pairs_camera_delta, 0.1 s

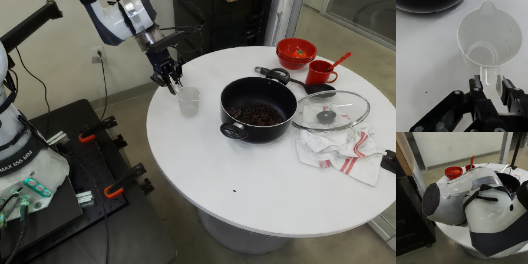R -77 -152 909, 44 83 33, -69 55 -46, 25. Camera 646, -3 -67 -75

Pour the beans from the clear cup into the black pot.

position x=-2 y=+1 z=+5 rotation rx=+0.4 ry=-0.3 rz=+0.2 grip=-25
